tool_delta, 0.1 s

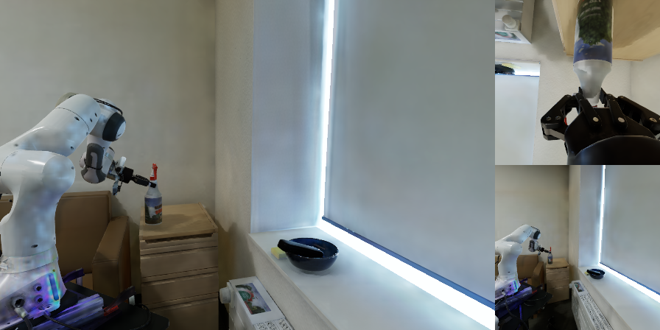R -479 305 1483, 85 41 33, -37 1 93, 43. Camera 538, 0 13 99, 100 -1 0

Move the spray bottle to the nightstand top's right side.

R493500513500500501460
